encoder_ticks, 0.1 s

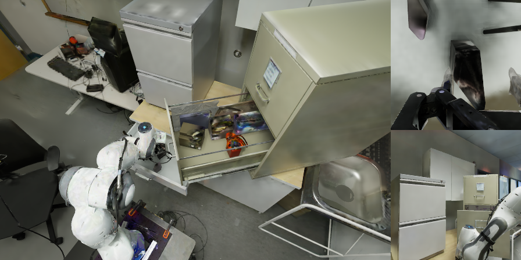R joints -17 8 36 -139 -1 157 34, 514 192 7, 19 14 -97, 23 96 18, 68. Camera 102 -346 1116, 49 28 -82, 50 -87 0
1853,2142,2455,471,2033,3838,2430,68

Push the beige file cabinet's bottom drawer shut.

1866,2018,2469,488,1962,3689,2393,68
